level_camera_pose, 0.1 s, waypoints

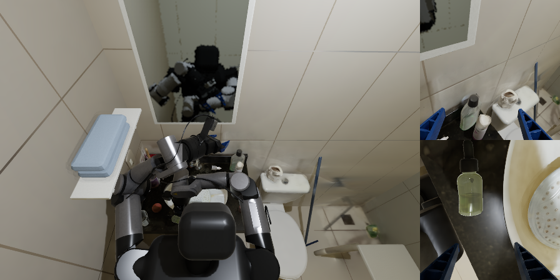R -124 1014 357, -4 99 -10, 32 10 94, 55. L 59 624 539, 63 41 66, 76 -17 -62, 69. Camera 1114, 1 76 65, 100 -1 0
R469753339496599490532510594055 L515656385563541566576483438069

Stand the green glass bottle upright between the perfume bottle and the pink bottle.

R463755338496599491532510594055 L515656385563540566576483438070
